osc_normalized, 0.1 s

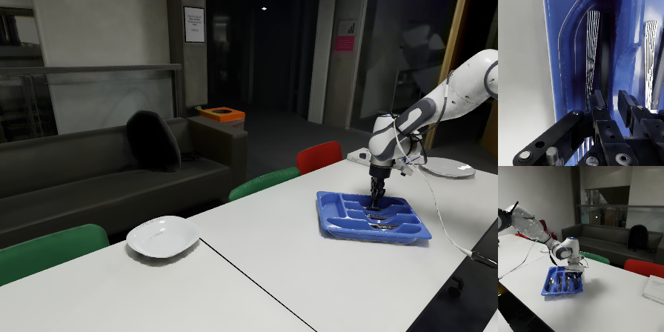R 625 -188 39, -2 1 -100, -68 73 2, 20. Camera 81 898 615, 72 -59 -37, -63 -78 3

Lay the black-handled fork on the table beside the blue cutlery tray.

[0.000, 0.001, -0.017, 0.000, 0.000, 0.000, 0.53]
